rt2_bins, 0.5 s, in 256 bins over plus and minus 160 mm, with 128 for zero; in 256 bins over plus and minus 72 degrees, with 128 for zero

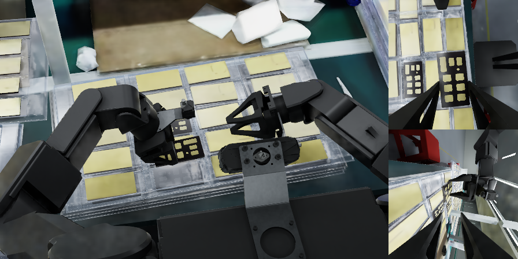R 472 -60 122, -1 96 -27, 2 27 96, 35. L 457 72 83, -2 -48 -88, -100 2 1, 54. Camera -355 150 1170, 62 -10 -78, -16 -99 0

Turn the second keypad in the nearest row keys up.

0 127 128 127 128 128 128 163 122 130 106 134 129 128 147
